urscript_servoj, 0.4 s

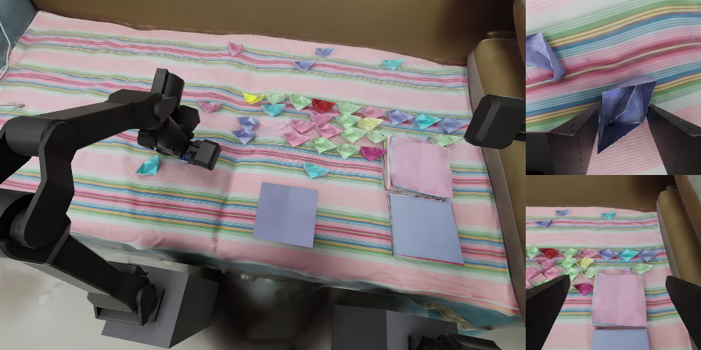R joints 0 69 73 -44 -1 1, 349 -277 288, 77 2 -64, 1 -100 -2, 86. L joints 2 101 60 -37 3 13, 341 282 23, 20 -5 -98, -20 -98 1, 41. Camera 52 45 600, 42 7 -91, 17 -99 0
servoj([-0.0048, 1.2070, 1.2807, -0.7685, -0.0195, 0.0088]) # right
rq_move(0) # right
servoj([0.0295, 1.7714, 1.0429, -0.6487, 0.0547, 0.2233]) # left
rq_move(132) # left

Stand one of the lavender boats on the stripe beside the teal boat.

servoj([0.0263, 1.7559, 1.0495, -0.6656, 0.0486, 0.2200]) # left
rq_move(137) # left
